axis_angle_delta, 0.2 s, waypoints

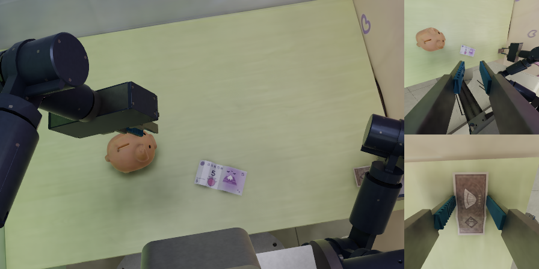R 227 -483 13, -1 -13 -99, -100 4 0, 48. L 330 58 355, -4 -45 -89, -8 -89 45, 24. Camera 70 -3 1178, 27 -5 -96, -16 -99 0

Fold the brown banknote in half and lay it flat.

right position: 0.3 1.3 1.5; rotation: -0.51 -0.30 0.81 0.1; gripper: 4.3
left gripper: 2.4
